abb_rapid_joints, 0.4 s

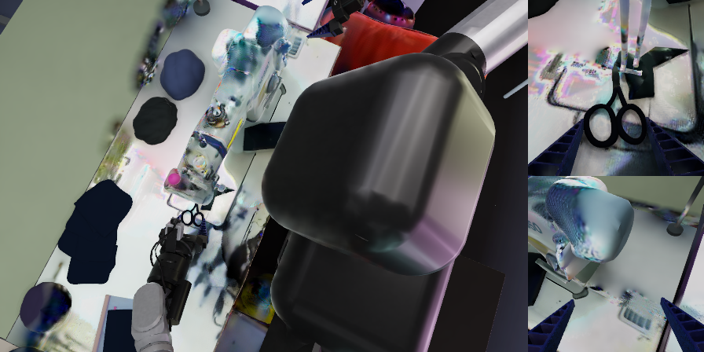R joints 65 -76 -37 -92 19 -50 -11, 246 -520 198, 71 38 -60, 49 -87 2, 103. L joints -43 64 -75 -88 -34 -24 12, 349 124 11, 20 -76 -62, -97 -24 -1, 73. Camera 133 57 899, 7 -16 -98, -92 -39 0
T_ROB_R: MoveAbsJ [64.6,-76.2,-36.6,-92.1,19.1,-49.6,-10.8], vmax, fine, tool0;
T_ROB_R: g_MoveTo 103.4;
T_ROB_L: MoveAbsJ [-43.1,64.3,-75.3,-88.5,-34.3,-23.6,12.1], vmax, fine, tool0;
T_ROB_L: g_MoveTo 73.5;

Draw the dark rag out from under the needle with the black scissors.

T_ROB_L: MoveAbsJ [-39.3,67.5,-77.3,-99.6,-34.8,-11.1,9.8], vmax, fine, tool0;
T_ROB_L: g_MoveTo 32.6;
